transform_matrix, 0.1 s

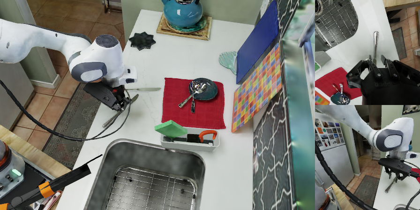R 404 -308 49, -1 -1 -100, 11 99 -1, 41. Camera -87 -782 958, 52 30 -80, 52 -85 1
matrix: -0.994 0.109 -0.012 0.404 0.109 0.994 -0.012 -0.308 0.010 -0.013 -1.000 0.049; gripper: 0.041

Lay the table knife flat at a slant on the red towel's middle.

matrix: -0.994 0.112 0.000 0.402 0.112 0.994 -0.004 -0.303 -0.001 -0.004 -1.000 0.036
